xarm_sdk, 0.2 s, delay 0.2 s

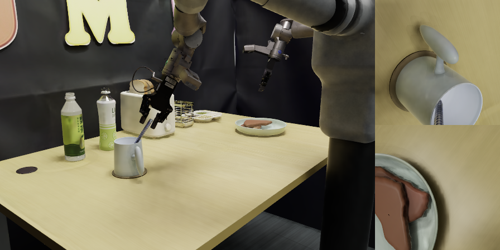R 495 -383 157, 12 41 -91, 58 -77 -27, 45. L 436 354 148, 18 48 -86, 34 79 51, 29. Camera -284 1019 377, 64 -73 -24, -76 -65 -1
right.set_servo_cartesian([495.1, -383.3, 157.3, -163.5, -19.0, 31.6])
right.set_gripper_position(547)
left.set_servo_cartesian([436.1, 354.4, 147.6, 149.4, -1.0, 157.6])
left.set_gripper_position(350)

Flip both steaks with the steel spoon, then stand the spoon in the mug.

right.set_servo_cartesian([495.1, -383.1, 157.2, -163.5, -18.9, 31.7])
right.set_gripper_position(542)
left.set_servo_cartesian([430.3, 338.9, 176.1, 149.4, -1.0, 157.6])
left.set_gripper_position(382)
